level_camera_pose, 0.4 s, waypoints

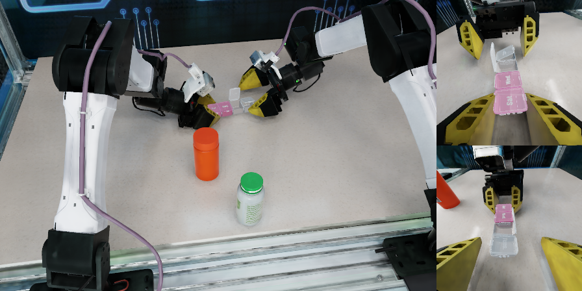R 72 591 772, -89 41 -20, -21 1 98, 92. L -14 608 736, 88 45 18, 18 4 -98, 41. Camera 620, 0 70 71, 100 1 0
R518648443411541480479501598092 L497652434588545518518504402041

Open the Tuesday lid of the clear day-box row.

R518651443411541480480504598093 L498653431589543513514501401030
